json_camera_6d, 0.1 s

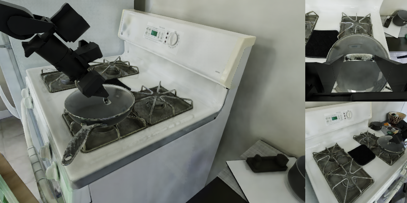R -161 -40 554, 45 49 74, 60 45 -66, 76. Camera 394, 6 -85 -52
{"arm": {"position": [-0.161, -0.040, 0.554], "rotation": [0.661, -0.744, 0.095, 0.601, 0.449, -0.661], "gripper": 0.076}}

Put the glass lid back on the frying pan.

{"arm": {"position": [-0.162, -0.040, 0.554], "rotation": [0.661, -0.744, 0.094, 0.601, 0.450, -0.661], "gripper": 0.074}}
